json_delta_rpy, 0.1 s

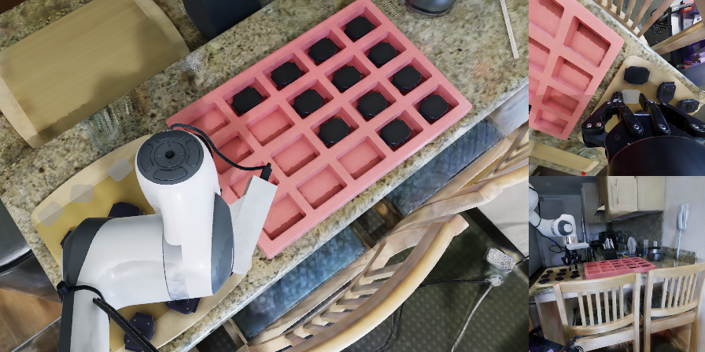R 488 65 64, -3 2 -100, -94 35 4, 42. Camera 308 -38 848, 35 0 -94, 0 -100 0

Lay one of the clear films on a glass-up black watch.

{"arm": {"position": {"x": -3.8, "y": -4.4, "z": -0.3}, "rotation": {"roll": 0.0, "pitch": -0.1, "yaw": -0.7}, "grip": 0.34}}
